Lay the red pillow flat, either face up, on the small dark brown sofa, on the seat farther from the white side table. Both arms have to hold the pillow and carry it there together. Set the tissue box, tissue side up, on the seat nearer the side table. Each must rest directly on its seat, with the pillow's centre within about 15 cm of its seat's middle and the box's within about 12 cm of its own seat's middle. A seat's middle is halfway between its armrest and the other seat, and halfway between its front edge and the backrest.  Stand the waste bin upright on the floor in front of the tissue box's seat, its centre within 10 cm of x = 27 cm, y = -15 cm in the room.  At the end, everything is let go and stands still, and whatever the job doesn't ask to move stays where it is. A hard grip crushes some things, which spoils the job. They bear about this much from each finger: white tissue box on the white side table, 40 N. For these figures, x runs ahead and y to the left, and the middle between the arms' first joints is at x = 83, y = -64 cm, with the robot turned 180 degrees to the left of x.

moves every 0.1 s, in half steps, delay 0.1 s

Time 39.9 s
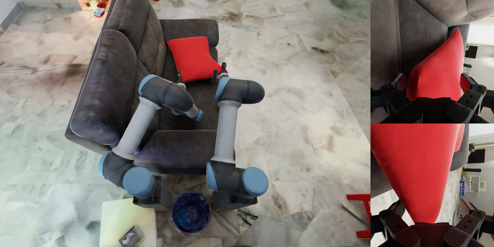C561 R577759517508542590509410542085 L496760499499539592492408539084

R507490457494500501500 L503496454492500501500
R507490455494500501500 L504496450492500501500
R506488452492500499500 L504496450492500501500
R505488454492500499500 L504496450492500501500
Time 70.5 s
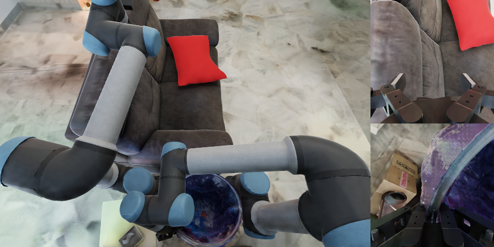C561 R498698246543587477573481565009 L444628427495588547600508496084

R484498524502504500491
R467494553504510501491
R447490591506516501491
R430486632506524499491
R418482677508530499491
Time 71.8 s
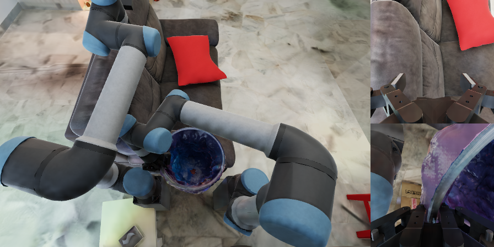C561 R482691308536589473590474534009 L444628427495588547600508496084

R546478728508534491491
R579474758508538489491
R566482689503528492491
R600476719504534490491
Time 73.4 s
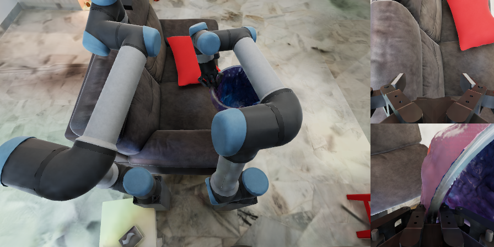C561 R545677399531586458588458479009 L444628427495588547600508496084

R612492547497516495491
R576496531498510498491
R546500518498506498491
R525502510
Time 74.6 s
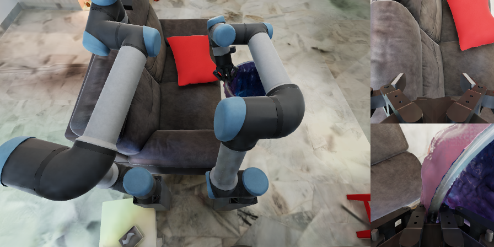C561 R559676405530584455585455474009 L444628427495588547600508496084

R509534534502502502491
R521574572501506504491
R538626616503510509491
R556684655502514511491
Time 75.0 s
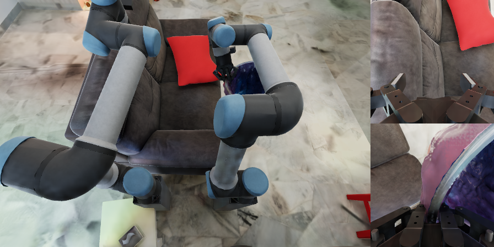C561 R561682410529585455586456472009 L444628427495588547600508496084

R550658630503512509491
R567704649502514511491
R586752658504516513491
R572710627502514511491
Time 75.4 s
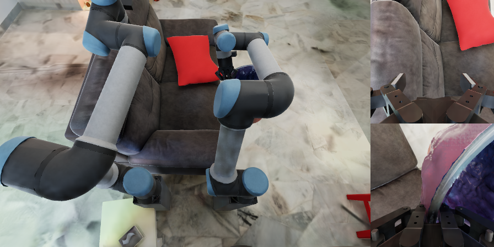C561 R568704428523586454586460467009 L444628427495588547600508496084

R594764635504516513491
R572700595503512509491
R593758600504514511491
R572700570505512509491
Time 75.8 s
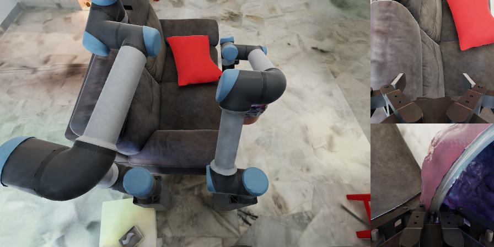C561 R578733443516587454585464462009 L444628427495588547600508496084

R595764574506514511491
R573706552505512509491
R594768548506514511491
R572706532505512507491
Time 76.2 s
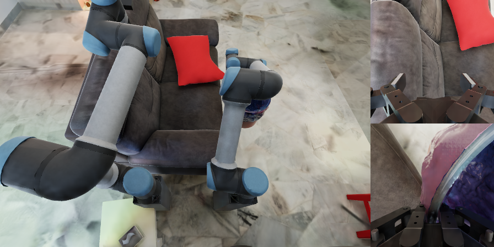C561 R587758451511589455584468457009 L444628427495588547600508496084

R588764522505514509491
R567702513505510507491
R579750501505512509491
R584780483507514509491
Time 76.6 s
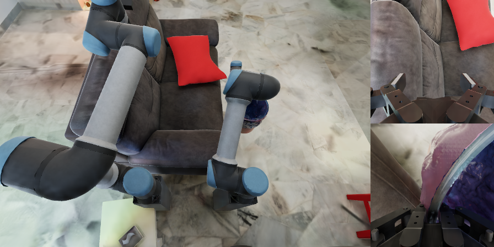C561 R598789454505590457583472452009 L444628427495588547600508496084

R566728482505512509491
R566740468507512509491
R557726459507512509491
R550708455507512507491
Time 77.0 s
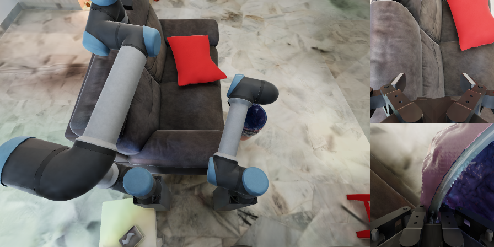C561 R607819451500591459581476447009 L444628427495588547600508496084

R539668460505510505491
R525612472503506505491
R513566482
R506534491
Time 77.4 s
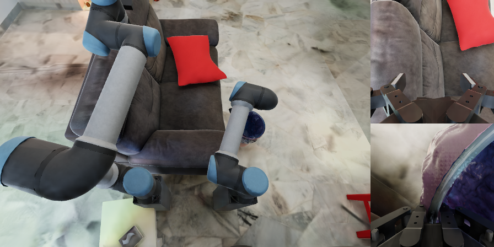C561 R611838447497592461580479443009 L444628427495588547600508496084

R503516496
R500506498
hold
hold
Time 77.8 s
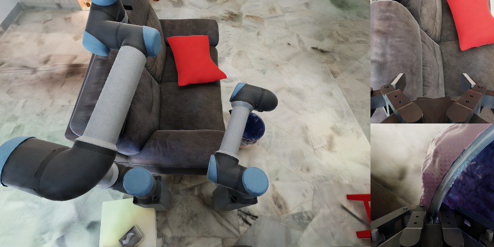C561 R612840446496592461580479443009 L444628427495588547600508496084

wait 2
R498512500
R500524500
R500536500
R500542500
R500544502
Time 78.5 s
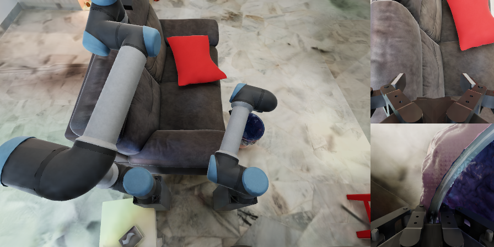C561 R611843446496592461580480443009 L444628427495588547600508496084

R500538502
R500534502
R500524502
R500516500
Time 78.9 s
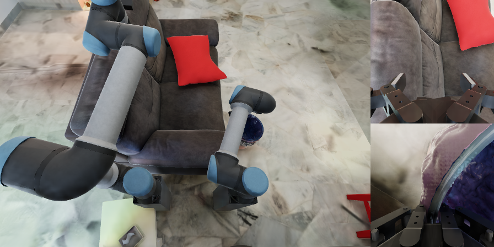C561 R611848446496592461580480443009 L444628427495588547600508496084

R500510500500500498540
R500504500500500498540
R500502502500500498540
R500500502500500500540
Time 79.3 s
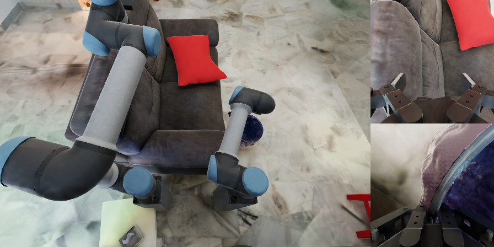C561 R612849446496592461580479443017 L444628427495588547600508496084

R500500500500500500534
R498500500500500500519
hold
hold
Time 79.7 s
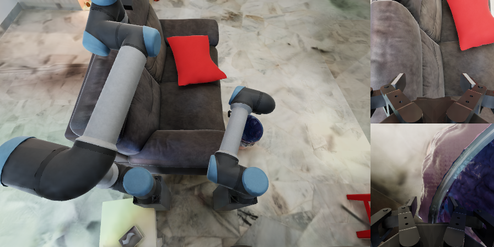C561 R612849446496592461580479443050 L444628427495588547600508496084

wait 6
R501488504
R501476506
R503464509
R502454512
R504448515
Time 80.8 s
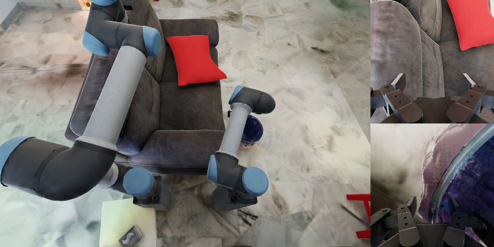C561 R611847446496592461580479443051 L444628427495588547600508496084

R504446515
R504444515
R504446515
R502456512
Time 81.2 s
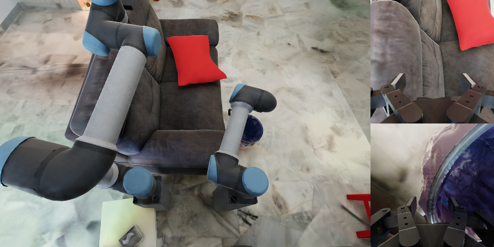C561 R611841447496592461580479443051 L444628427495588547600508496084

R502468511
R501478508
R501484508
R501488506
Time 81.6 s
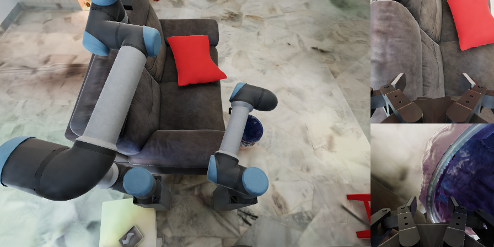C561 R612839448496592461580479443051 L444628427495588547600508496084

R501490506
R501494504
hold
hold
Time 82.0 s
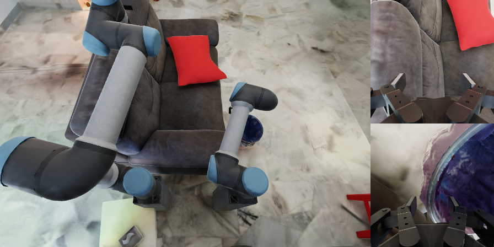C561 R612837449496592461580479443051 L444628427495588547600508496084

hold
R506492503
R517466509502500500500
R538424518506502501500
R563374526510504500500
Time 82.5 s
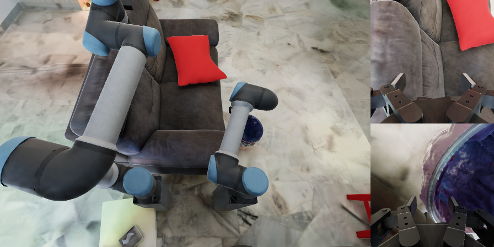C561 R612835449496592461580480443051 L444628427495588547600508496084

R586320530516506501500
R609268528520506499500
R590308521516506499500
R600276510518506499500
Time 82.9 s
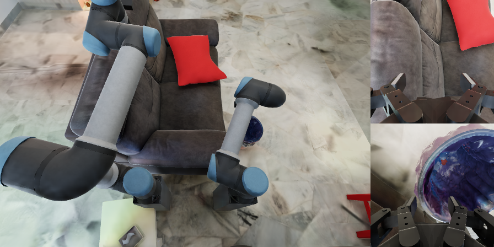C561 R623813454495595468578484440051 L444628427495588547600508496084

R608246495521508497500
R589292490518506499500
R598254473521506497500
R601226454525506496500
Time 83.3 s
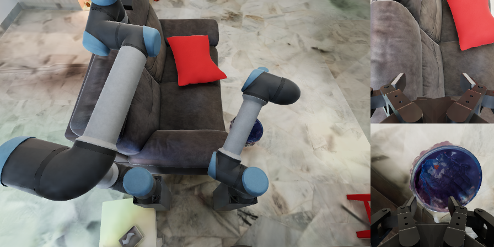C561 R634785454495597476577488437051 L444628427495588547600508496084

R580278456519506495500
R583250437521506493500
R579234414524508492500
R561288425519506493500
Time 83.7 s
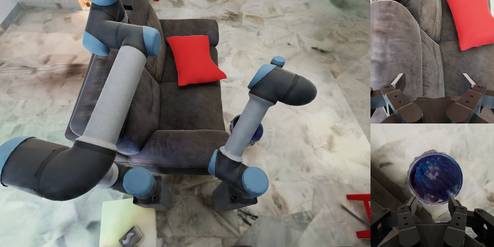C561 R644755448497599485575492434051 L444628427495588547600508496084

R556268404521506493500
R547264386522506491500
R536314405517504493500
R528308389520504491500
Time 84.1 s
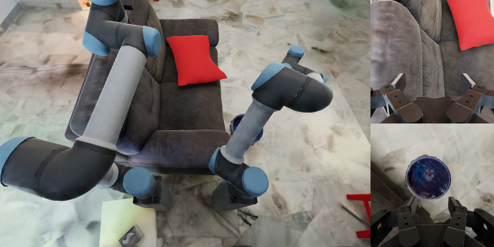C561 R651726437500600494573496432051 L444628427495588547600508496084

R518312379520506489500
R511314370520506489500
R501324368518506489500
R496348378516504488500
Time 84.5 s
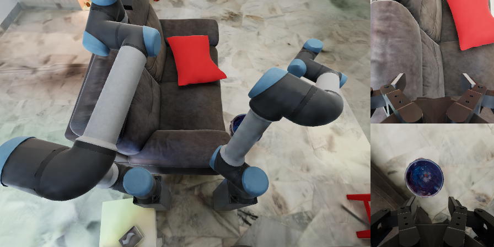C561 R653704423504600502571499430051 L444628427495588547600508496084

R492380397514504490500
R492416422509502493500
R494450448507502495500
R497474469
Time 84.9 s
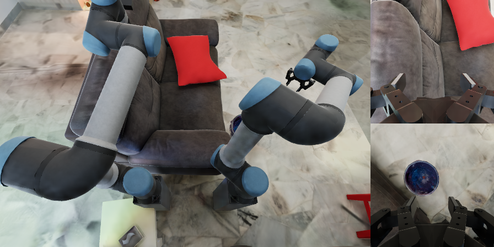C561 R652689412508599508570500429051 L444628427495588547600508496084

R501490484
R502498490
R503500494
R503502496
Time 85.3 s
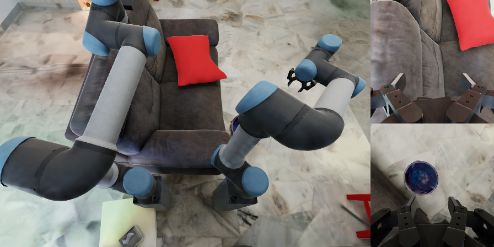C561 R651688410509599509570500429051 L444628427495588547600508496084

hold
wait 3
L492502499500498500500
L467508493498494500500
L428516480494486501500
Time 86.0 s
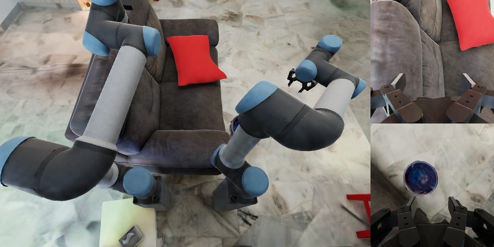C561 R652688409509599509570500429051 L443628427495588547600508496084

L381528460490478500500
L332540436486468502500
L290550407482460501500
L255560373478452498500
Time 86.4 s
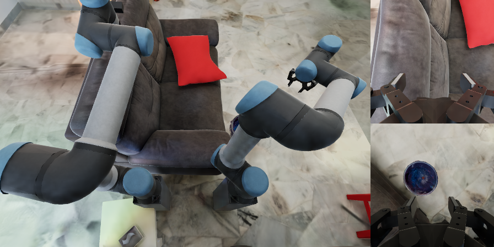C561 R652688409509599509570500429051 L428632422490590543599508506084

L303548391482460499500
L289556362478454496500
L281562326477448494500
L325550354481458495500
